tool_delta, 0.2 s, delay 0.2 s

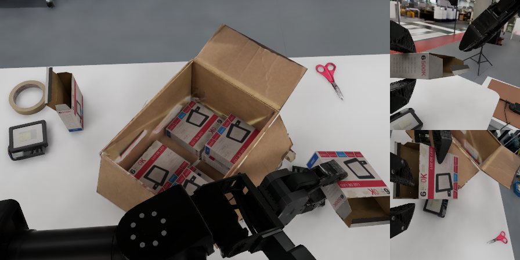R 342 581 187, -42 77 48, 91 37 19, 29. L 241 605 230, 83 42 37, -30 89 -34, 37. Camera 838, 0 88 48, 100 0 0

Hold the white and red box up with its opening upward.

R499505459498500500502 L495498499500499500483
